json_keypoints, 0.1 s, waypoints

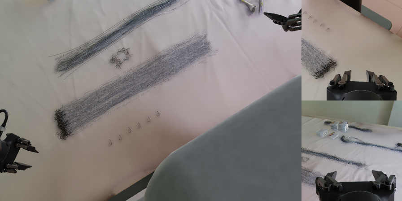R 299 -454 226, 76 29 -58, 37 -93 1, 89. L 296 272 90, -26 -20 -95, -59 81 -1, 40. Camera 116 17 1091, 15 -9 -98, -52 -85 0
{"right": {"points": [207.7, -489.2, 295.7, 278.9, -403.4, 225.4, 319.0, -505.2, 226.7]}, "left": {"points": [327.1, 295.8, 203.8, 278.7, 296.4, 90.0, 313.7, 248.1, 90.5]}}

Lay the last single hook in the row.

{"left": {"points": [333.6, 316.4, 206.5, 282.4, 310.6, 94.1, 321.1, 265.4, 94.5]}}
